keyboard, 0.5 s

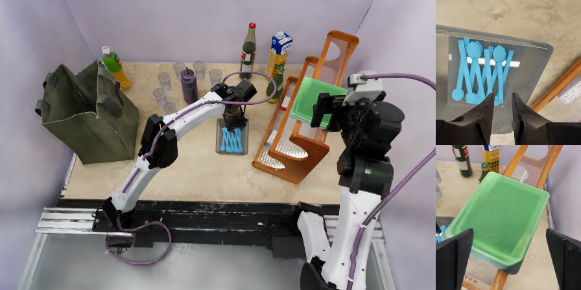R 311 522 391, 5 24 97, 100 -9 -3, 90. L 75 817 501, 14 94 30, 95 -21 22, 22. Camera 890, 0 89 46, 100 0 0

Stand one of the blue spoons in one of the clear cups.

L> x1
